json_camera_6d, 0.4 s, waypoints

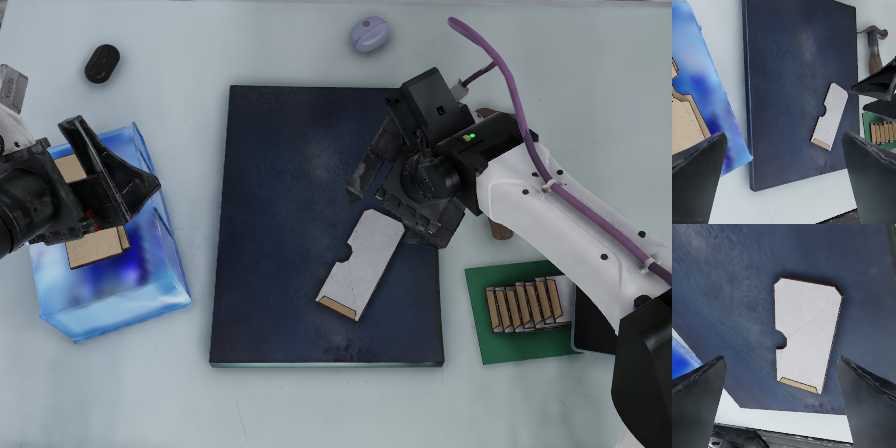R 60 -13 851, -23 8 97, 83 53 15, 82. L -223 -36 688, 35 -48 80, 87 -16 -47, 85. Camera 880, 0 -39 -92
{"right": {"position": [0.060, -0.013, 0.851], "rotation": [0.504, -0.843, 0.188, 0.833, 0.532, 0.152], "gripper": 0.082}, "left": {"position": [-0.223, -0.036, 0.688], "rotation": [-0.359, -0.861, -0.361, 0.865, -0.162, -0.474], "gripper": 0.085}}

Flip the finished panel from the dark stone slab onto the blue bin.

{"right": {"position": [0.048, -0.004, 0.869], "rotation": [0.466, -0.879, 0.103, 0.885, 0.459, -0.081], "gripper": 0.084}, "left": {"position": [-0.223, -0.037, 0.684], "rotation": [-0.359, -0.855, -0.375, 0.867, -0.156, -0.474], "gripper": 0.085}}
